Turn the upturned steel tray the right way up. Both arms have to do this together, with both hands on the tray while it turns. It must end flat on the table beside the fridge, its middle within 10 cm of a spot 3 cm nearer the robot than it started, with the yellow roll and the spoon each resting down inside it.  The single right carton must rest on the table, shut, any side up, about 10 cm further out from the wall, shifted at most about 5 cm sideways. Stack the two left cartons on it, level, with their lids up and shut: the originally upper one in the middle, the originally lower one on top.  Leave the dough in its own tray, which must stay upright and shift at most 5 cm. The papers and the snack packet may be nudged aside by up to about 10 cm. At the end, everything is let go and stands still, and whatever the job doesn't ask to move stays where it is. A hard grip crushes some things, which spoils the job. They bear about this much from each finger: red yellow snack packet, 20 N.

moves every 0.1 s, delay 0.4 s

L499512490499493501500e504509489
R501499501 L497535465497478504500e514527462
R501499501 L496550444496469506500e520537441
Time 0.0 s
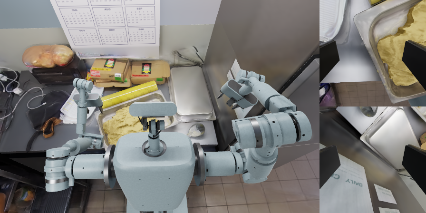C558 R594713392494595532423476559088e575592296 L393778412503600500600497503087e390767352

L498539450496476504500e516528449
L499517476498490501500e507511477
L499503495
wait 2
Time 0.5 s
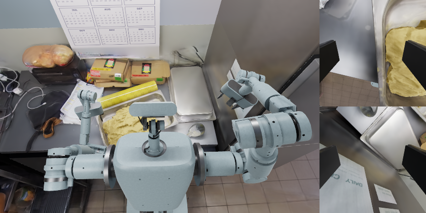C558 R594713392494595532423476559088e575592296 L391793395496600495593505537087e394774340

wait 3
R495500500500492497460 L500505499
R489500500501484495460 L500511499
R487499500501482494460e515498492 L499513498
R487499500501483494460e517498493 L499513498
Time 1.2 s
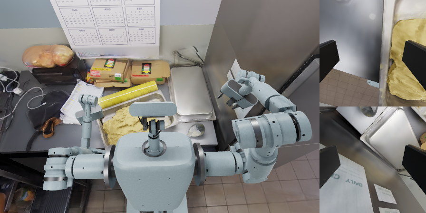C558 R594713392494595532423476559088e575592296 L391794394496600495592505539087e395777335

R486500500501483495472 L494508496
R487500499501482494489 L489504494
R487500500501482494500 L488502495e501501496
R487500500501482494500e514499498 L488500495e502501497
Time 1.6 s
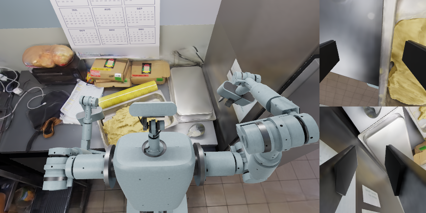C558 R589713392495595532409483537020e578592294 L392799394497600496592504539087e395778333

R487500500501482494500e515499499 L488500495
R487500500500482495500 L487500495
R487500500500483494500 L487500494
R487500500501483494500 L487500494
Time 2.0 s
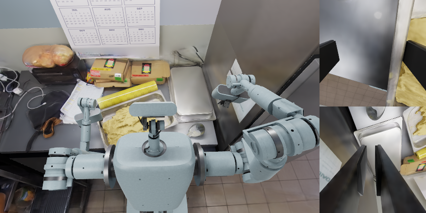C558 R583713392495595532401492510010e582591293 L388800392497600496592504539088e394779330

R492489499501482494500 L494485498
R498478499501482494500 L501470501e510492524
R500474501501483495500e525501488 L502467511e511488532
R499474501501483495500e525502490 L502470517
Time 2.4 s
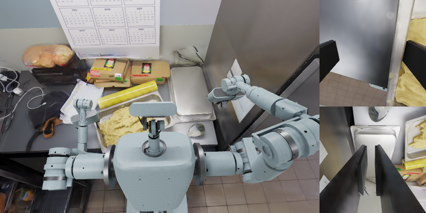C558 R578713392495595532402501482009e588591292 L382800390497600496592504539088e393778331

R499475501502482495500 L500472521
R499475501501482494500 L499474525
R499474501501483494500 L498476526
R499474501502483495500 L498476526
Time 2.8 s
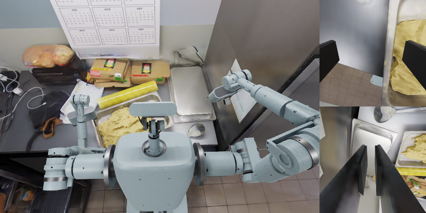C558 R578704391495595531409509459009e594591289 L382789391497600495592505539088e394775338

R499486501501490497500 L499486515
R499497501 L499496504
hold
Le505500501
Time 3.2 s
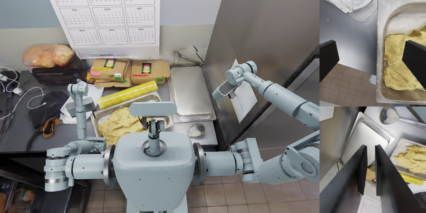C558 R577693391495595531425517436009e602592286 L381778402497600495592505539088e393768351

Le505500501
hold
L498500502501500501500e499500500
L492502507503499502500e492501498
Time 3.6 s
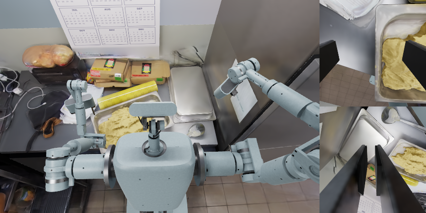C558 R577691392494594532429519432009e605593285 L380776404496600496592505540088e393766355

L483504513505498503500e481502495
L475504518508498505500e471502492
L469503522510499506500e463501488
L465502525511499506500e456498485
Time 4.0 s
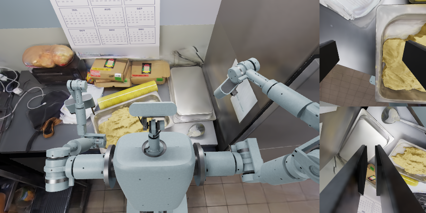C558 R577691392494594532429519432009e605593285 L379776405495600498591505540088e390766354

L463500528512499506500e450495482
L464498528513500505500e445491479
L467496526513501504500e442486475
L471494525513501504500e441481474
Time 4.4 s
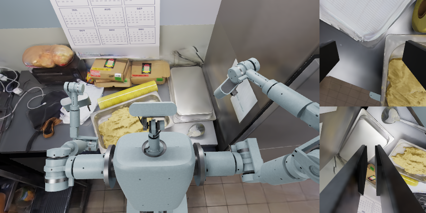C558 R577691392494594532429519432009e605593285 L367778416488598513590506543088e375765348

L476494522512502502500e441474473
L483494517510504500500e442468472
L488494513509504499500e446463473
L494496508508503497500e450458474
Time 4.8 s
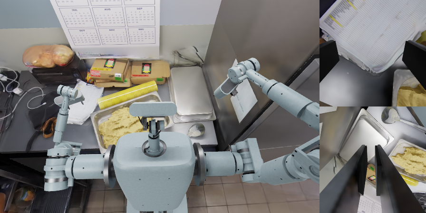C558 R577691392494594532429519432009e605593285 L355776427483594531590502544088e355761340

L499498503505503496500e455454476
L503500499503503495500e461451480
L506500496502502494500e467451482
L506501492501502493500e473452485
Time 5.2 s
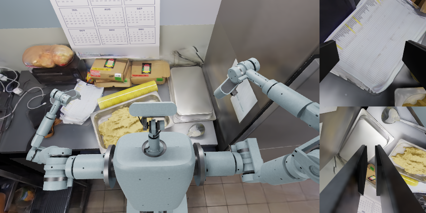C558 R577691392494594532429519432009e605593285 L351774435489587548592490538088e329743327

L507501491500501493500e478454487
L506501491499500494500e484458492
L505501492499500495500e489464494
L504501493499500496500e492471496
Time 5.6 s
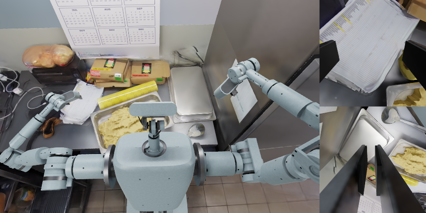C558 R577691392494594532429519432009e605593285 L355774434501586551591478535088e314723318

L503500496500500498500e495479498
L500499499e498488499
Le499497500
L499498502
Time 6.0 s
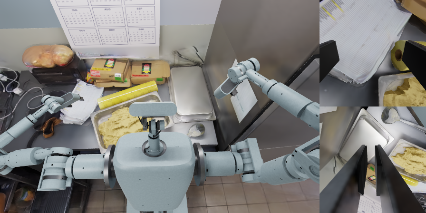C558 R577691392494594532429519432009e605593285 L358775430509586550588470536088e308708315

L499498502
L499498502
L499499502
L500499502
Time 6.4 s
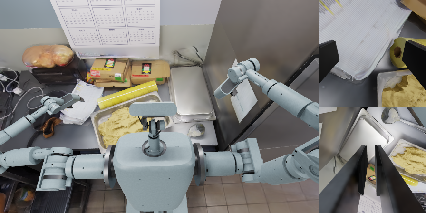C558 R577691392494594532429519432009e605593285 L359775428510586549588469537088e307703314

hold
hold
hold
L499500500500499499500e500499500
L497501500e499496498
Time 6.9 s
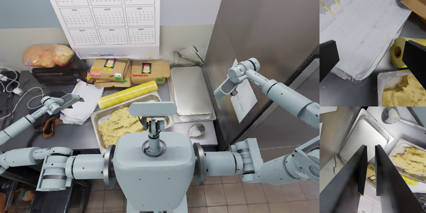C558 R577691392494594532429519432009e605593285 L359775429510586550588469536088e307703314

L495502500500498498500e498492497
L493501501500497496500e498488495
L491501501500496496500e497485495
L490501503501495495500e497481495
L490500505502495494500e498476496
L491499506502495494500e499473498
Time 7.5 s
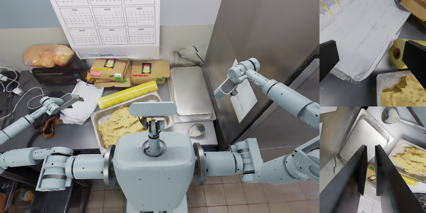C558 R577691392494594532429519432009e605593285 L358775429512585551586465538088e306700313

L494498508502496494500e500471503
L499495512503497493500e502470507
L505492516504497492500e504469512
L512492519504497491500e507469518
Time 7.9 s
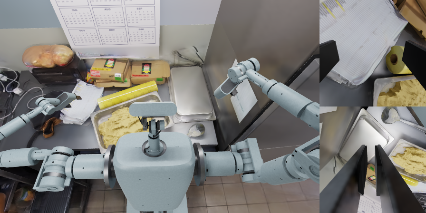C558 R577691392494594532429519432009e605593285 L355774431515583554580458542088e306692312

L522492522504499490500e510472525
L533492523504501488500e513475531
L544492525504501486500e516480536
L555493525504502484500e519486542
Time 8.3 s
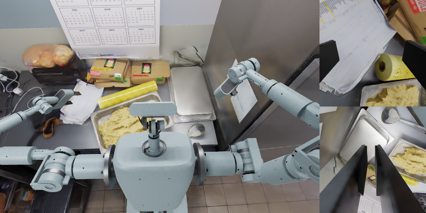C558 R577691392494594532429519432009e605593285 L357769440523575562571443542088e307678317

L567495523504504482500e522491547
L576497518502505482500e525501548
L589495517502504476500e529510552
L592499509501505475500e531518551
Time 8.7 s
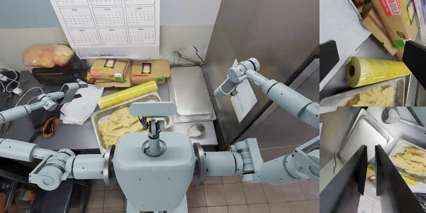C558 R577691392494594532429519432009e605593285 L375763453540562568555425536088e314670332

L592498503499504474500e532526547
L591497497497503472500e533533543
L587496492496502470500e534539539
L580495488495501470500e535544534
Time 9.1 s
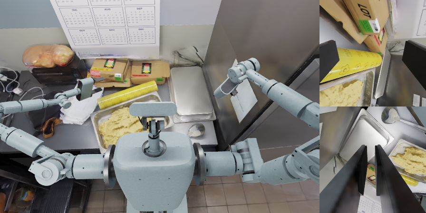C558 R577691392494594532429519432009e605593285 L411760461562541567530409528088e324673352

L571495485493499470500e535548527
L561495485492497470500e535550521
L551496485491496470500e534551515
L541498485491495472500e533551509
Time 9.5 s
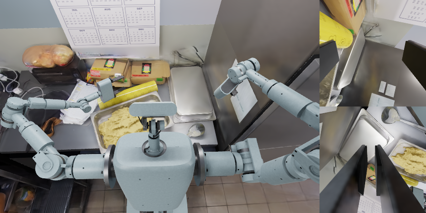C558 R577691392494594532429519432009e605593285 L448756460576511565487406530088e338688369

L531500487491494474500e531548504
L523503488491494476500e529544501
L516504489491493479500e526540497
L511506491491493482500e522535495
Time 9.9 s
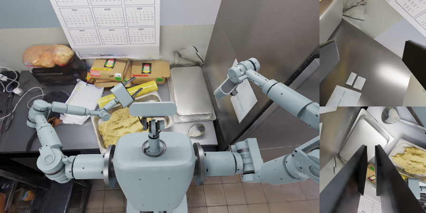C558 R577691392494594532429519432009e605593285 L470752455570484570446424537087e352708376

L507507492492494484500e519529494
L504506494494495488500e515523494
L502505496496496492500e510516495
L500504497497498495500e506509497
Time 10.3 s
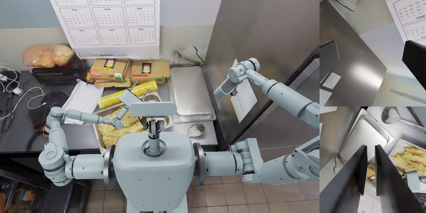C558 R577691392494594532429519432009e605593285 L477752452556472578423448537087e362723377

L501502498e502504499
hold
hold
hold
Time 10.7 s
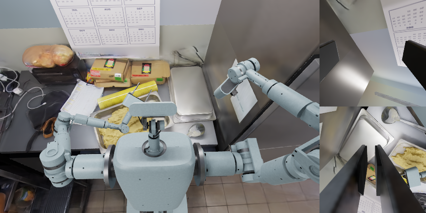C558 R577691392494594532429519432009e605593285 L478755449546470584413464535087e368732375

hold
R498501501e501500502
R494505505500497502500e500499507
R488511509500494503500e498497515
R483517513500492503500e497497523
R477523517500490504500e496496530
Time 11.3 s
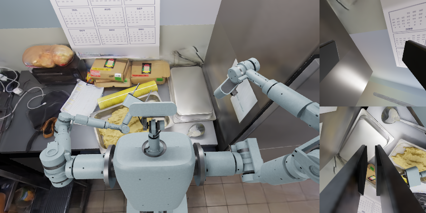C558 R577691392495594532429519432009e605593286 L478755449546470584413465535087e368733375

R474528520500489505500e496497537
R472532521501488505500e495498542
R470535522502487505500e494500545
R470539523503487505500e494503550
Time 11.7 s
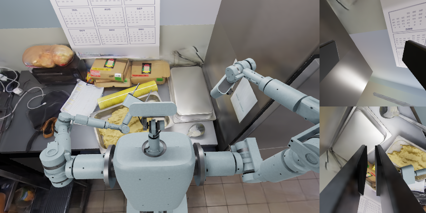C558 R571696397487594532436517425009e604592293 L478755449545470584413465535087e368733375

R472543524504488505500e494507554
R474546523505489505500e493511556
R477549522506491503500e493515558
R483553520506492501500e493519559
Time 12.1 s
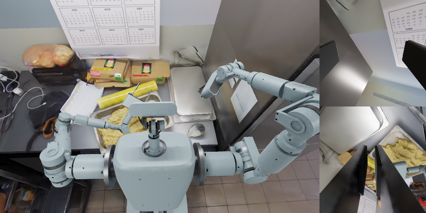C558 R556711408471590532452515413009e601592314 L478755449545470584413465535087e368733375

R487556517507492499500e492524559
R494557515507494497500e492528557
R499559510507495495500e493532554
R505560505507495493500e492535551
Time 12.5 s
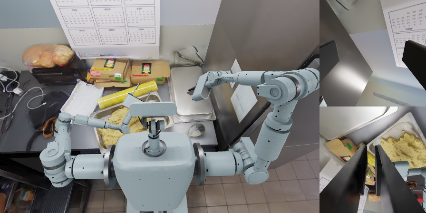C558 R545732419461585536466523409009e597598338 L478755449545470584413465535087e368733375

R511560501505496491500e494538548
R514558495504496489500e494540543
R518555491504497488500e493540539
R520552486503497487500e494540534
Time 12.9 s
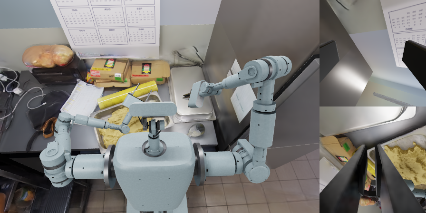C558 R545756426464582544475537411009e594611361 L478755449545470584413465535087e368733375

R521547483502497486500e494539529
R521542482501497487500e495536524
R520536481500496488500e495532520
R518529482499496489500e496527515
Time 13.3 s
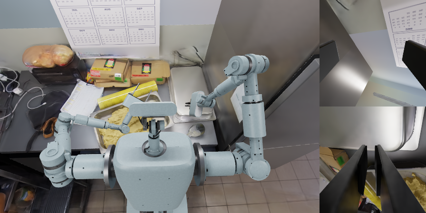C558 R553779424477584550488548413009e590628378 L478755449545470584413465535087e368733375

R515522485499497491500e497522511
R511516488499498494500e498517508
R506509492499499497500e499510505
R502503497e499504502
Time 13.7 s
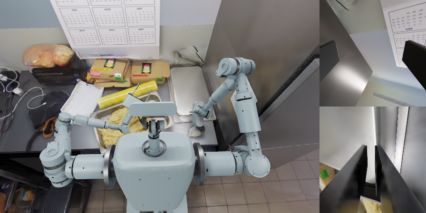C558 R561793418490586551501551414009e588640386 L478755449545470584413465535087e368733375

hold
hold
hold
hold
